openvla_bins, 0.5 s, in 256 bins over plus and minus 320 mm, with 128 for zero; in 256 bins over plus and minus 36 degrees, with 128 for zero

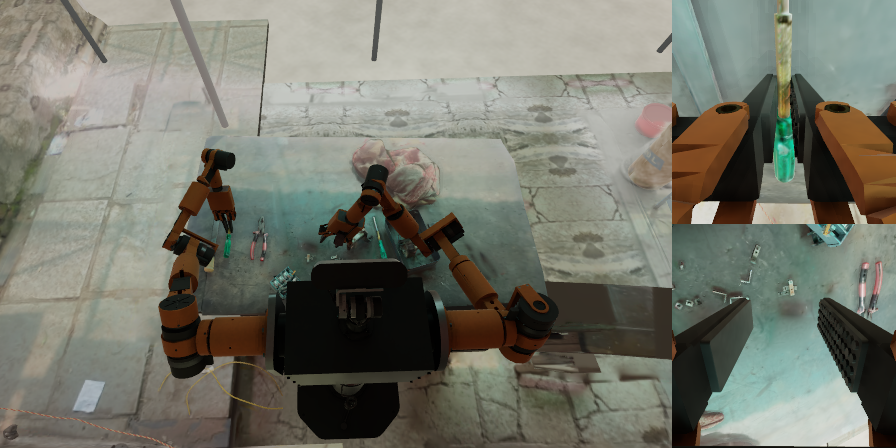R -20 56 1209, -33 37 87, -93 -30 -22, 44. L -414 17 1444, 2 74 67, 100 -4 1, 8. Camera 1322, -1 -46 -89

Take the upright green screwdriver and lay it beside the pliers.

128 128 128 128 128 128 158 128 129 130 128 129 128 112
